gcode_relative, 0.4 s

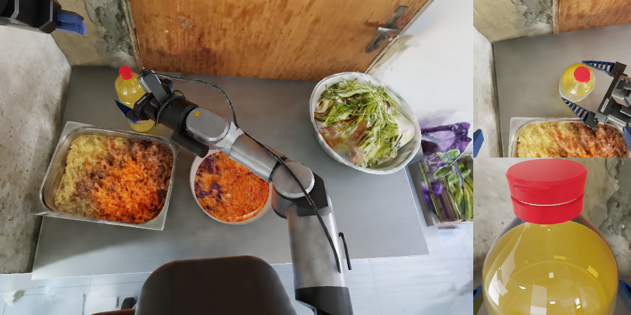R 621 154 184, 60 74 -31, 78 -63 0, 101. L 532 223 494, 56 -7 -82, -14 -99 -1, 101. Camera 145 -5 876, 36 -17 -92, -7 -98 16

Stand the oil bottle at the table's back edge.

T1 G91 G1 X-0.3 Y0.5 Z0.0 A-0.1 B0.0 C-0.5 S59.7
